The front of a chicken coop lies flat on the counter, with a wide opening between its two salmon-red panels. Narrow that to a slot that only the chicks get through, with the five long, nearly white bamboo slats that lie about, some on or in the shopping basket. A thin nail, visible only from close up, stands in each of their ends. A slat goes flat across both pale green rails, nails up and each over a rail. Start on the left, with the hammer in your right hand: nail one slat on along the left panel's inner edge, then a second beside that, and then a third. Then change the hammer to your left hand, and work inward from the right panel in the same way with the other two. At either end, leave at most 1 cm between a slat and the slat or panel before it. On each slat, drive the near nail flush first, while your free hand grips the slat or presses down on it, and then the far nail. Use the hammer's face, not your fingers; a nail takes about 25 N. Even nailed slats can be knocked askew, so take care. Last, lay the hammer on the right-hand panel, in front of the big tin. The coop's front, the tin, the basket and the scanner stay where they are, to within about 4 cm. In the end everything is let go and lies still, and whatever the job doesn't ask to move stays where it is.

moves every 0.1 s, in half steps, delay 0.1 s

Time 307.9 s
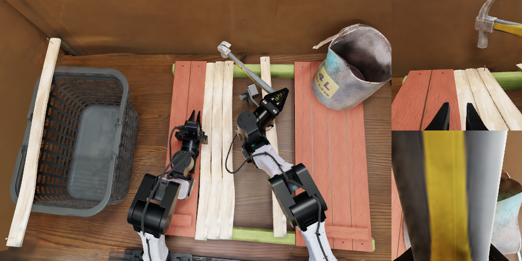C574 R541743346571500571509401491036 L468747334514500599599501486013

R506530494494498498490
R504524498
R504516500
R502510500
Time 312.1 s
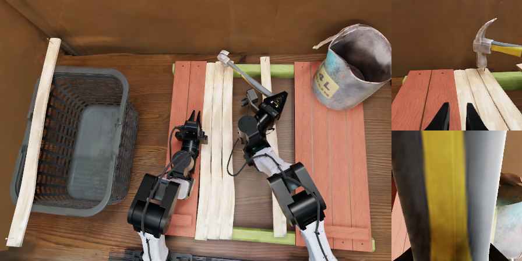C574 R541747345569501573497400504036 L468747334514500599599501486012

R506498498558504561490
R506494498587504591490
R506488498543504542490
R506486498485504483490
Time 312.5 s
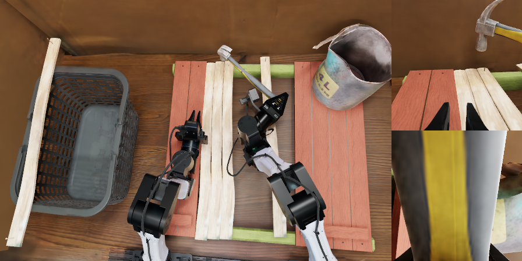C574 R541748346569501573525406478036 L468747334514500599599501486012

R506490498430504426490
R506492498400504396490
R506492498453504451490
R506492498515504515490
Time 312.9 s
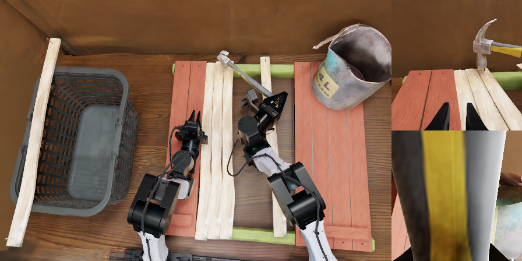C574 R541748345569501573497400503036 L468747334514500599599501486012

R506498498558504561490
R506494498587504591490
R506488498543504542490
R506486498485504483490
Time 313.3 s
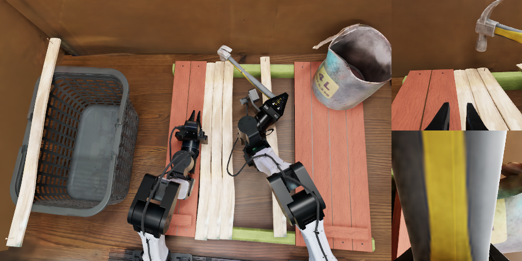C574 R541749345569501573525406478036 L468747334514500599599501486012

R506492498430504426490
R506494498400504396490
R506492498453504451490
R506492500515504515490
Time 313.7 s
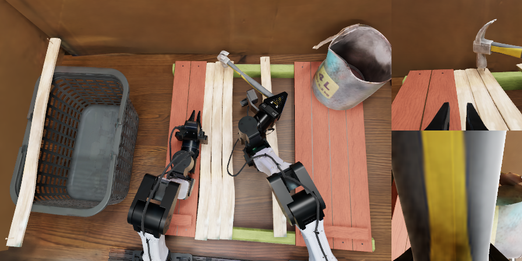C574 R541748345569501573497400503036 L468747334514500599599501486012

R506498498558504561490
R506494498587504591490
R506488498543504542490
R506488498485504483490
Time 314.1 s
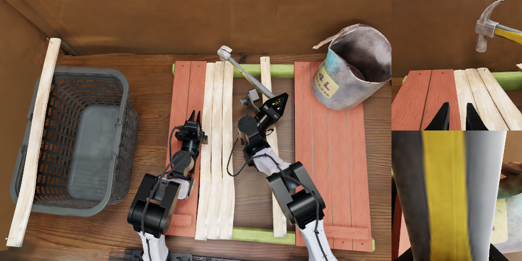C574 R541749345569501573525406478036 L468747334514500599599501486012

R508492498430504426490
R506494498400504396490
R506494498453504451490
R506494498513504515490
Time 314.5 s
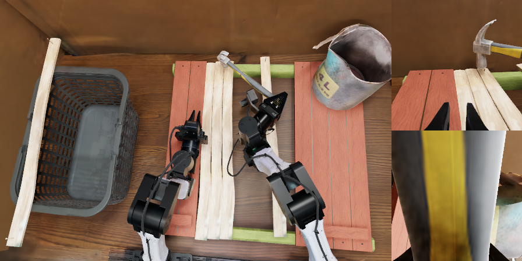C574 R541748345569500573497400504036 L468747334514500599599501486012

R506498498558504561490
R506492498587504591490
R506484500545504543490
R506484498487504483490
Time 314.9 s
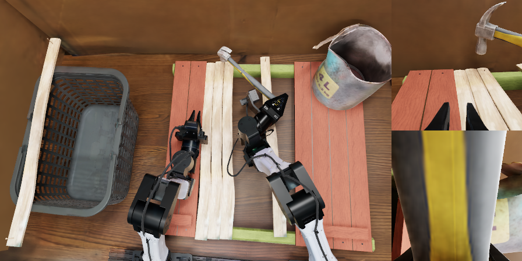C574 R541750345569501573525406478036 L468747334514500599599501486012

R506488498432504428490
R506492498400504396490
R506490500453504451490
R506490500515504515490
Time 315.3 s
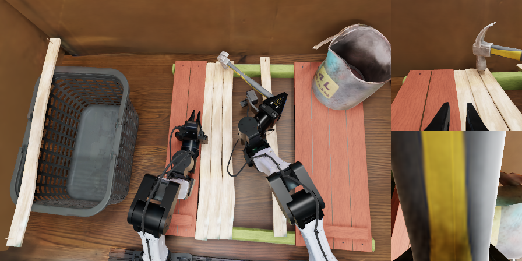C574 R541749345569501573497400503036 L468747334514500599599501486012

R508496498524504527490
R506490498521504521490
R508486498515504513490
R508488498508504506490
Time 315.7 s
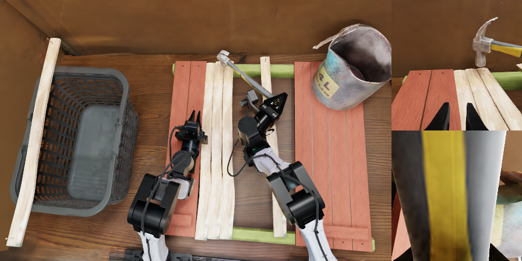C574 R541750345569502573507400496036 L468747334514500599599501486012

R506488498504504504490
R508490498
R506490498
R506488498
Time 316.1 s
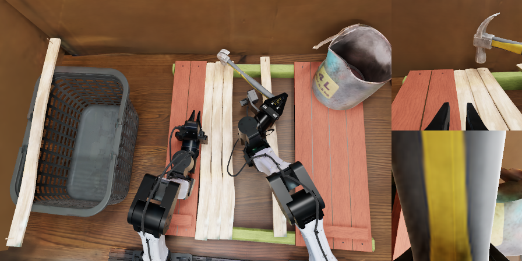C574 R541750345569502572508401494036 L468747334514500599599501486012

R506488500
R504490500
R502488502
R502488502
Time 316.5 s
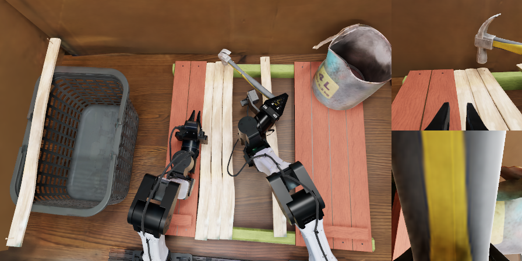C574 R542750345570502572508400495036 L468747334514500599599501486012

R502488502
R500488502
R500488502
R498488500
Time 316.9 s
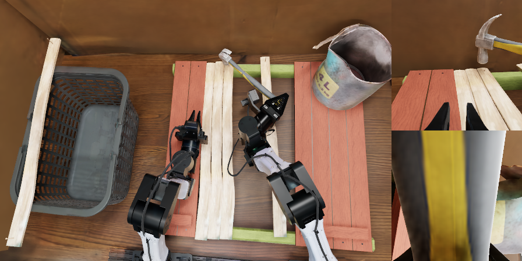C574 R542750345570502572508400495036 L468747334514500599599501486012

R498488502
R504492502505500510490
R510494503507500518490
R514494505512500525490
R508488506543502550490
R502484506570504572490
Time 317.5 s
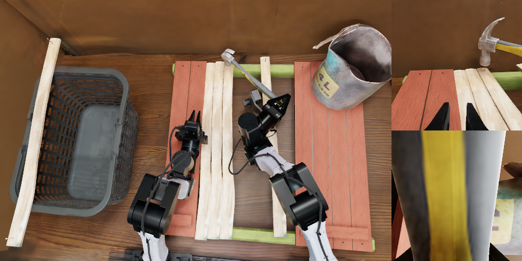C574 R545752345571507570515401495036 L468747334514500599599501486012

R496482506530500528490
R494484506476496473490
R494490504427492424490
R494502504398490396490
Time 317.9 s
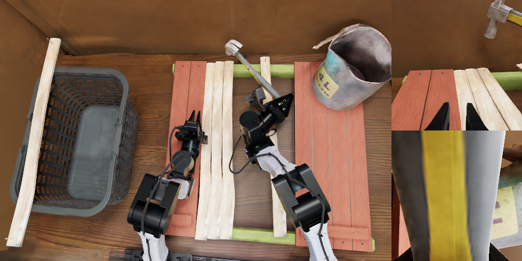C574 R545749345571506570519402490036 L468747334514500599599501486012

R496506504449494451490
R496506504513498515490
R496514504560502563490
R496510504592504593490
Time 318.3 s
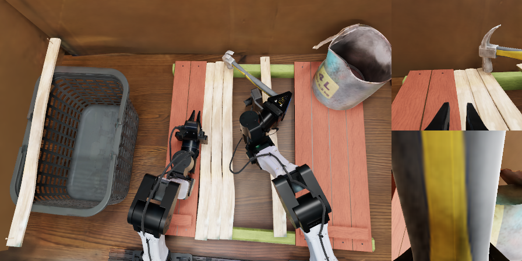C574 R545749345570507571508400501036 L468747334514500599599501486012

R498510504543502544490
R498512504481498483490
R498516502426494426490
R498516502396492396490
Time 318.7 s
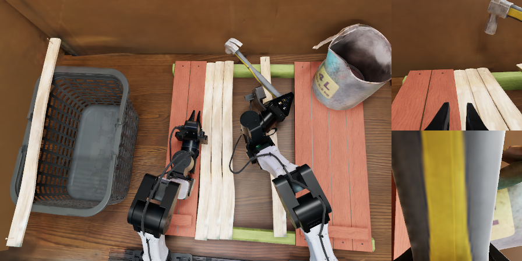C574 R545748345570506571519402490036 L468747334514500599599501486012

R498514504451496451490
R496514504513500513490
R498516502560504565490
R498516504590506595490
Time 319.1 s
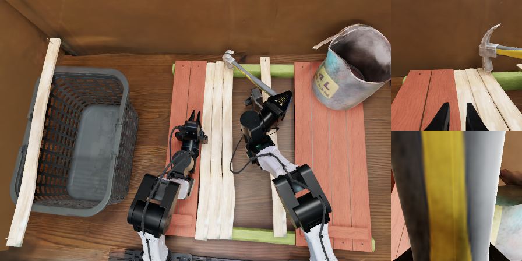C574 R545748345570506571508400501036 L468747334514500599599501486012

R498512504543502544490
R498508504483498483490
R498514504428494426490
R498516502396492396490
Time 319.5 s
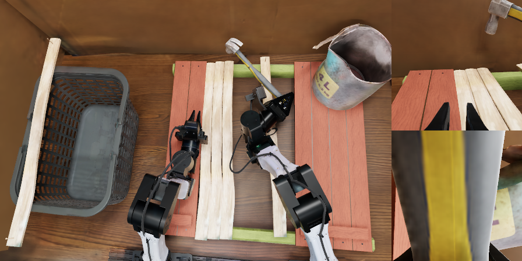C574 R545748345570506571519402489036 L468747334514500599599501486012

R496516502449494451490
R496516504513500515490
R498518504528500530490
R496516504523500525490
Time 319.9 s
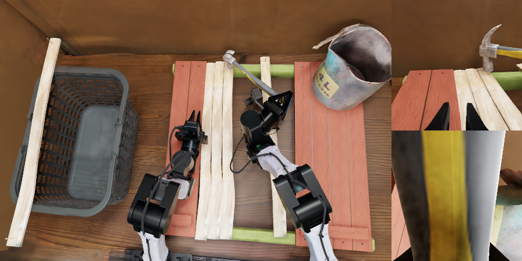C574 R545748345570506571506400503036 L468747334514500599599501486012

R496514504513500513490
R496516504504498506490
R498516504
R498516504
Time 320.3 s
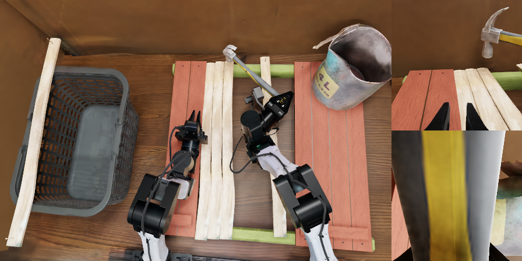C574 R545748345570506571512401497036 L468747334514500599599501486012

R498516502
R498518502
R498518502
R498518500
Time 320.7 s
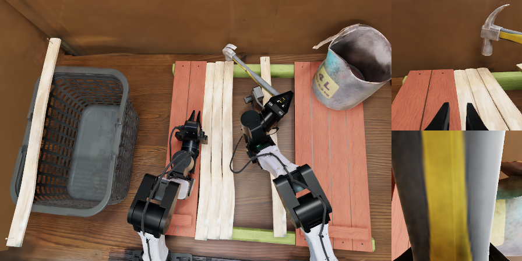C574 R545748346570506571513401495036 L468747334514500599599501486012

R500518500
R500516500
R500510500
hold
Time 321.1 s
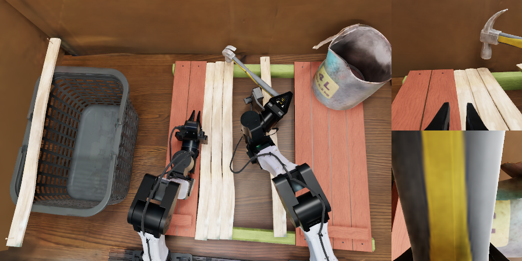C574 R545750346570507572513401497036 L468747334514500599599501486012

hold
hold
hold
R500492500504500504490 L494488500498500500540
R500484498506500508490 L488474501494500502540
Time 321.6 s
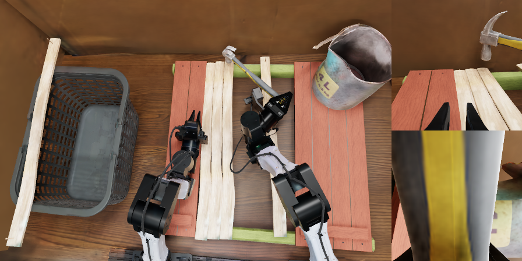C574 R545750346570507572513401497036 L467747334514501599599501486034

R504478494513496513490 L476444499492498502522
R505470488515492519490 L470402498496498502505
R507464484517488521490 L472396498500500500500
R507450478517484523490 L472396496500500502500
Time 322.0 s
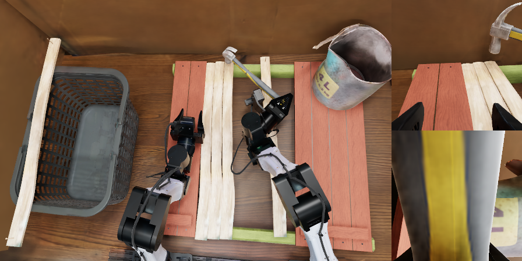C574 R546753344567509573518402496036 L462741333511511599599502489056

R507438476521478525490 L470398498496500502500
R507432476524474527490 L468386498498500502500
R503440484521480521490 L480396501508502500500
R501450484517478519490 L482400499506504502500
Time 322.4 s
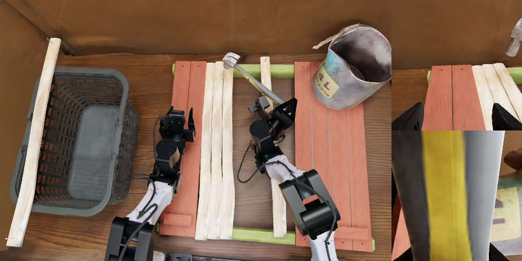C574 R548749341559510580528405490036 L456729333509518598600503491056

R503460478513474519490 L478412493496504504500
R504464470511470519490 L467394490496502504500
R499462480511476515490 L480394495508502504500
R497456482515474519490 L476400493506504504500
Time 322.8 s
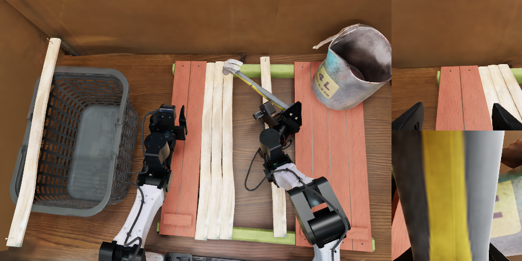C574 R550748337550511586536407491036 L451720331507525596600504492056

R499456478515472519490 L465418488496504504500
R500458470515468521490 L451406485496502504500
R500460470515466521490 L445394483502502504500
R496462470515464521490 L441402481500504504500
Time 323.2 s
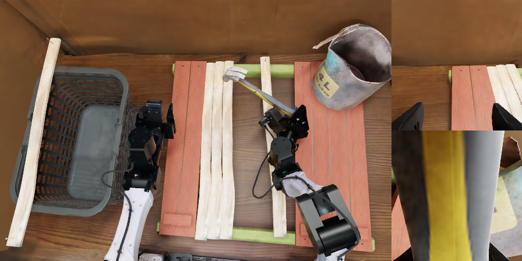C574 R552745333539510592546412490036 L442712329505535594600504493056

R494466470513464521490 L439418480498506504500
R492470468513462519490 L437430480498508502500
R492470466511462519490 L437436478498508502500
R490472467511462519490 L437440478498510502500
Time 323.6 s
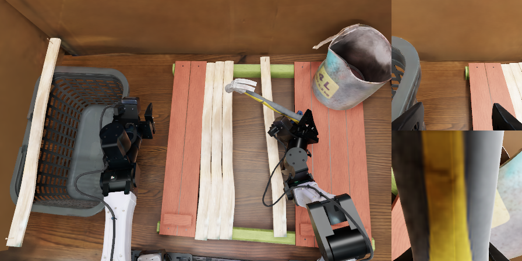C574 R554743329525507597557418491036 L428706326502543590600503496056

R486476475509470514490 L465448486502510504500
R483480477507468510490 L463458488502512504500
R484484473504464508490 L453474485496510502500
R490484469502462506490 L431476484494508502500
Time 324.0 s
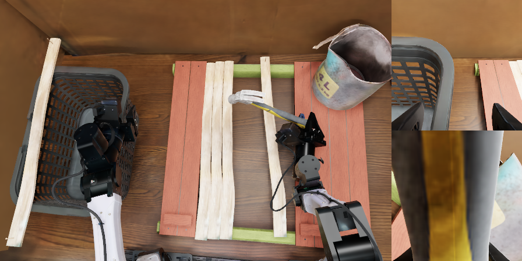C574 R555740326512504599564423495036 L417702323502546589600503496056

R486484475502470504490 L457480492498510502500
R481484475502466502490 L459482492498510502500
R478488473502462500490 L453484487494510502500
R482490469500458498490 L433482484494508502500
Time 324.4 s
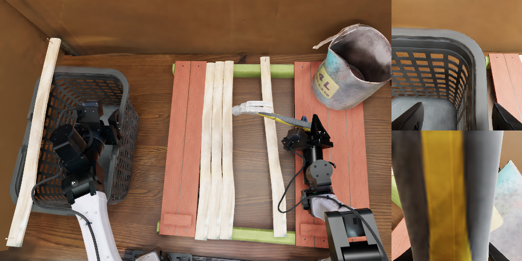C574 R556738324499502600567425502036 L407701320502551586600502496056

R480492473500466498490 L455480491498510504500
R476494471498464498490 L457482490500510502500
R476498469498460496490 L451484487498510502500
R482500465496458496490 L431486482496508502500
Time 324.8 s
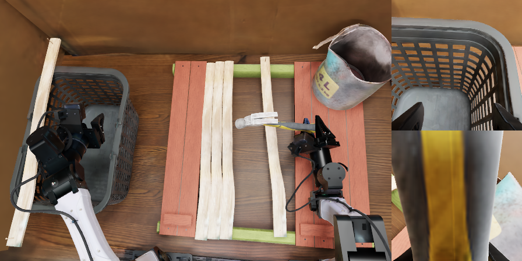C574 R556735322485500599567426510036 L396701317502554584600501497056

R480506469496466496490 L455486491498510502500
R474508467494464496490 L455486491500510504500
R474512465492462496490 L451486485498510502500
R482510463494460496490 L431488478496508502500
